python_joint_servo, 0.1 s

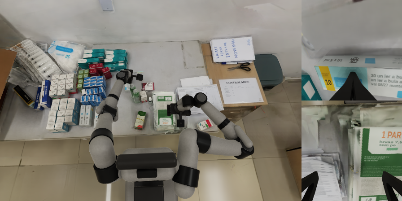R joints -4 72 -6 -141 -24 -50 -92, 314 -179 146, 1 1 -100, 1 100 1, 89. L joints -41 3 -25 -45 -59 5 -65, 624 139 39, 20 -3 -98, -97 14 -20, 0. Camera -41 -17 1161, 40 0 -91, -2 -100 -1
right.servo_j([-0.062, 1.265, -0.104, -2.458, -0.420, -0.878, -1.608])
right.gripper.move(0.089)
left.servo_j([-0.718, 0.047, -0.439, -0.784, -1.023, 0.086, -1.138])
left.gripper.move(0.000)

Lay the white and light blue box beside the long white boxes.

left.servo_j([-0.705, 0.128, -0.461, -0.812, -0.980, 0.060, -1.139])
left.gripper.move(0.001)
